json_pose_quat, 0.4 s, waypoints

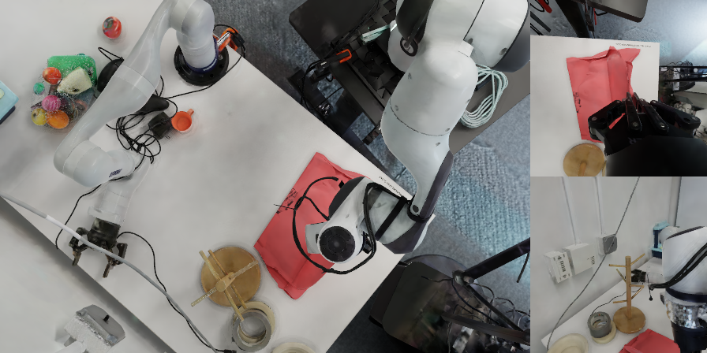R 450 267 156, -26 8 -96, -17 98 13, 9. Camera 641 147 1439, -8 -10 -99, -78 62 0
{"arm": {"position": [0.450, 0.267, 0.156], "rotation": [0.127, 0.095, -0.986, -0.053], "gripper": 0.009}}

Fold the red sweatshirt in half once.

{"arm": {"position": [0.441, 0.303, 0.107], "rotation": [0.092, 0.054, -0.992, -0.062], "gripper": 0.000}}
